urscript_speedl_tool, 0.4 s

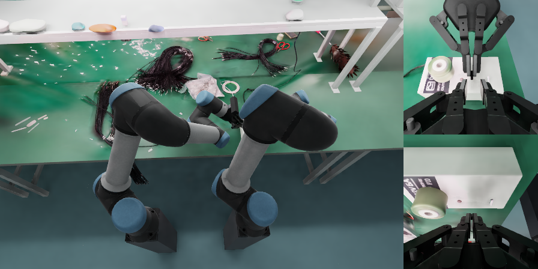R 251 943 663, -71 71 0, 0 1 -100, 4. L 202 934 659, 71 70 1, 1 0 -100, 21. Camera 1049, -1 85 53, 100 1 0

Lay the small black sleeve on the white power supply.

speedl(in_tool([0.008, 0.001, 0.009, 0.00, 0.00, 0.00]), a=5) # right
rq_move(255) # right
speedl(in_tool([-0.001, 0.000, -0.004, 0.00, 0.00, 0.00]), a=5) # left
rq_move(192) # left
